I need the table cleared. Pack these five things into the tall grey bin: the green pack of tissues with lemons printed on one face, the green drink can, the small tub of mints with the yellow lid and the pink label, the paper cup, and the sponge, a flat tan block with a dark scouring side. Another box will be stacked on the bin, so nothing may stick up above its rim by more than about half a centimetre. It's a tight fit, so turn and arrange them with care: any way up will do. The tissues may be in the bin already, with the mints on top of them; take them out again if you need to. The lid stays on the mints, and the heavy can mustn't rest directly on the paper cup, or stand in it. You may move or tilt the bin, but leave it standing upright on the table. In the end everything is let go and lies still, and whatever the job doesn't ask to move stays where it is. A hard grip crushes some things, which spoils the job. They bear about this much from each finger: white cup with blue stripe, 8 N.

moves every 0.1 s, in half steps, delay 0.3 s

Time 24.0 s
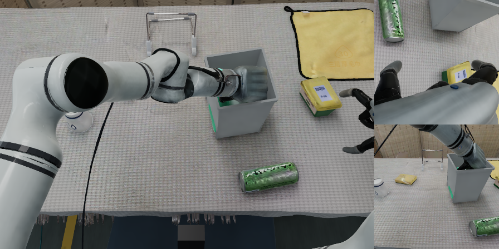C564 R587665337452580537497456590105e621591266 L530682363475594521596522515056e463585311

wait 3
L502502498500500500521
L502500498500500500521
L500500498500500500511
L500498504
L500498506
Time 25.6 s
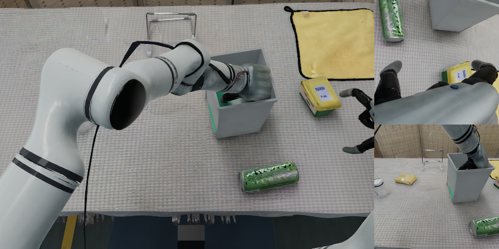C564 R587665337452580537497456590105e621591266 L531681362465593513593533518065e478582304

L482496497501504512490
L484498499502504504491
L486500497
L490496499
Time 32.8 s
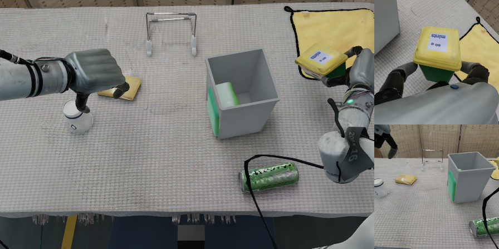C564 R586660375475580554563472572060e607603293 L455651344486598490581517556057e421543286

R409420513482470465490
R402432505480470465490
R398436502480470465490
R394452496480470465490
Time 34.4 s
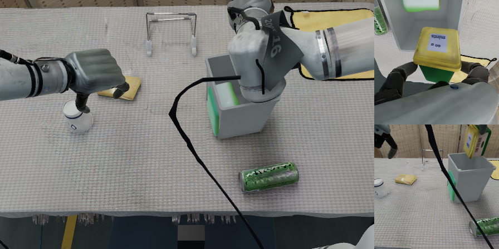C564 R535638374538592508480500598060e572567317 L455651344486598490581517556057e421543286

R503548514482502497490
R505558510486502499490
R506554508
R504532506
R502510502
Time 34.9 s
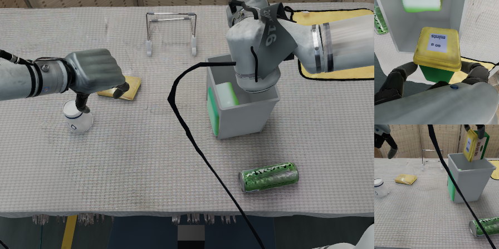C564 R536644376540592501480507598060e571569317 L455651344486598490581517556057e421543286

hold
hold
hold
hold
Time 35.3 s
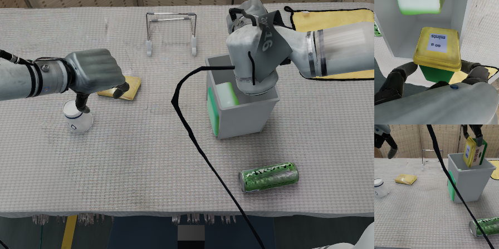C564 R536650377540592500480509598060e571573318 L455651344486598490581517556057e421543286

R498506500
R500512500
R500516500
R502516500
R500516500
R500516500
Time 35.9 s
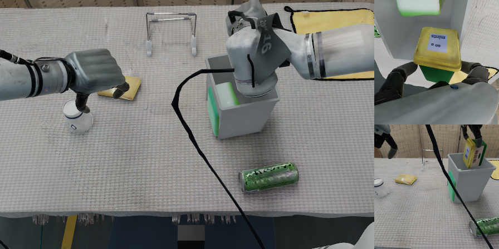C564 R536651377540592500480509598060e571574319 L455651344486598490581517556057e421543286

R500514500
R500512500
R502512496502502500490
R500514494506500502490
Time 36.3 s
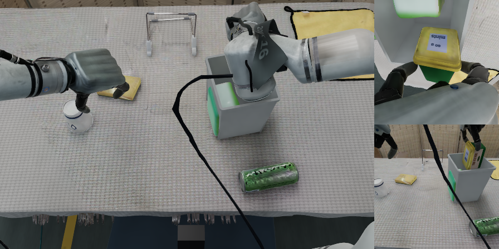C564 R536654377540592500480508598060e571576319 L455651344486598490581517556057e421543286

R503514490
R503514490504500500490
R502514492506500502490
R503514490506500500490
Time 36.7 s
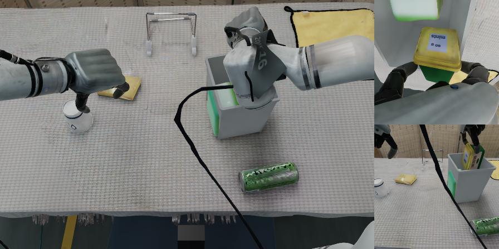C564 R536656376539592502480506598060e570578319 L455651344486598490581517556057e421543286

R502508494
hold
hold
hold
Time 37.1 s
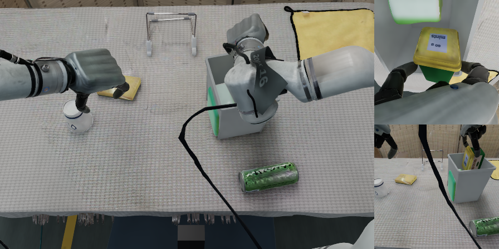C564 R536659375538593506481502598060e571581320 L455651344486598490581517556057e421543286

R501526486514498505490
R504552470527498512490
R508574466520498507490
R505572480514498503490
R500570494508498500490
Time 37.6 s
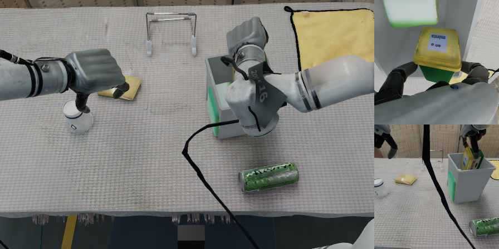C564 R536664372533593516481490598060e570588320 L455651344486598490581517556057e421543286

R500574498
R500562502
R500552500
R498528500
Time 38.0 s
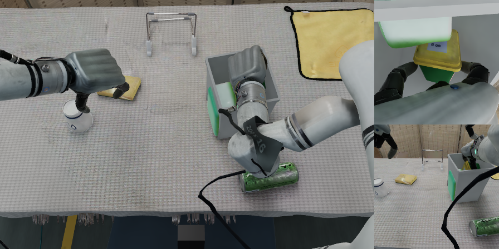C564 R537678371531592522480483597060e568602319 L455651344486598490581518556057e421543286

R498510498
hold
hold
hold
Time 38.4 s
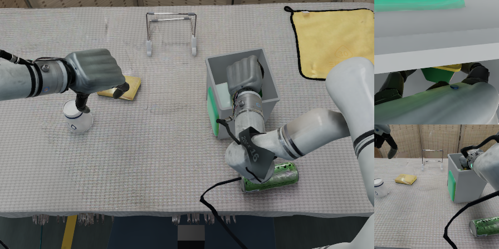C564 R537684371531592522480483597060e567608317 L455651344486598490581518556057e421543286

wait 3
R500502498500500500514
R500502498500500500512
R500502498498500500508
hold
hold
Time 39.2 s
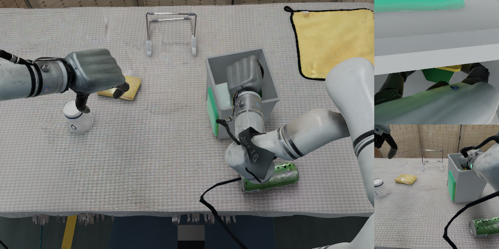C564 R537684371531592522480483597061e567608317 L455651344486598490581518556057e421543286

hold
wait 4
R501484490500500500520
R499466482500500500520
R503434490500500500511
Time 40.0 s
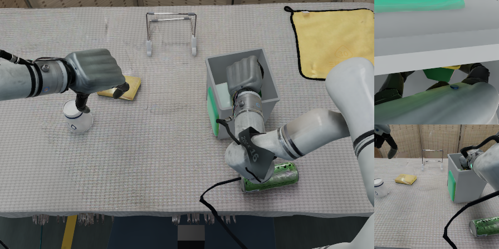C564 R537685371531592522480484597061e567607317 L455651344486598490581518556057e421543286

R504412500
R506402504
R504402502
R506404502502502502500
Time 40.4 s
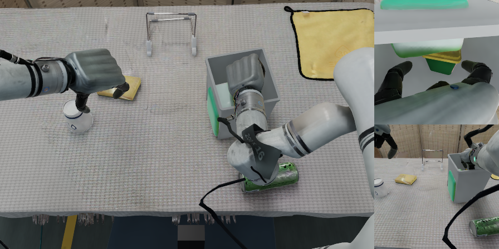C564 R536676367531593521479485597078e569602319 L455651344486598490581518556057e421543286

R506408502500504504500
R528436502483508515500
R546462501470510530500
R579490490470514536500
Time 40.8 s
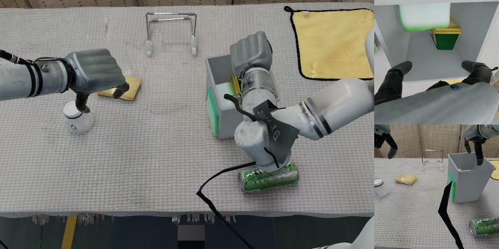C564 R537658367530593520480486597078e574588319 L455651344486598490581518556057e421543286

R593508481472514538500
R596532465478512539500
R589540457488510539500
R577554440490506537505
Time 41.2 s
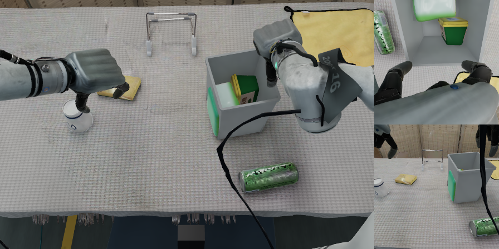C564 R547654365509600499488502599078e593575308 L455651344486598490581518556057e421543286

R568558436494504538505
R554564431500500540500
R544568424502498540500
R533572418504498544500
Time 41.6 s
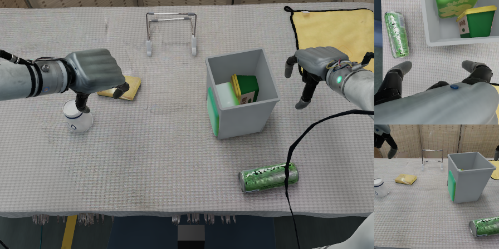C564 R564665353475596489491509599079e615579278 L455651344486598490581518556057e421543286

R523572419505496548500
R512570421507494548500
R502564426507492548500
R491554441506494538500
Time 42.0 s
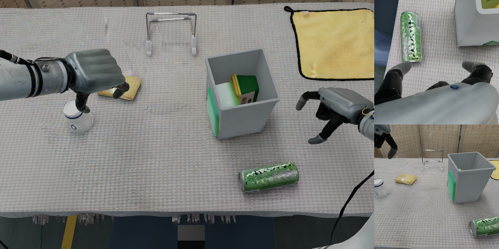C564 R570677339450586490487504599079e620597252 L455651344486598490581518556057e421543286

R486546455505496526500
R488532471503498518500
R495524482501498512500
R498510494
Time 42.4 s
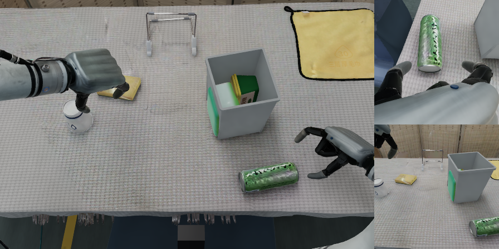C564 R570691325428568490481495598079e609619239 L455651344486598490581518556057e421543286

hold
R504498504
R504500504
R504500502
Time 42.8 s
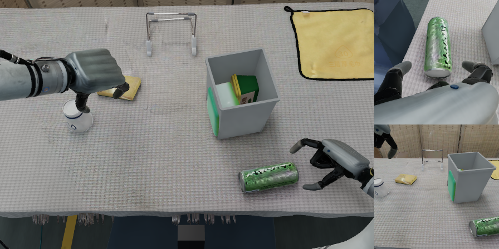C564 R568695321423563489480493598079e606625240 L455651344486598490581518556057e421543286

hold
hold
R494514500
R486526497
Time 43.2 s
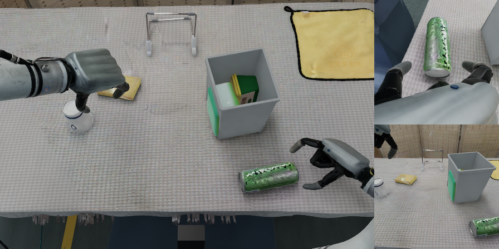C564 R569695321423563489480493598079e605626241 L455651344486598490581518556057e421543286

R480528495
R480524495
R484518495
R490512497
R492510498
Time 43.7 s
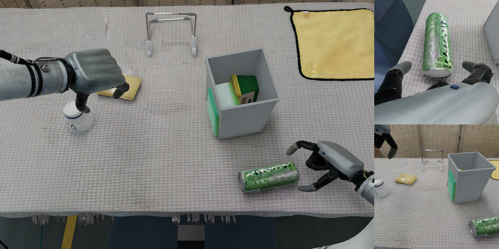C564 R567699321423563490481493598079e604628241 L455651344486598490581518556057e421543286

R490512497
R488514495
R488514495
R490512495
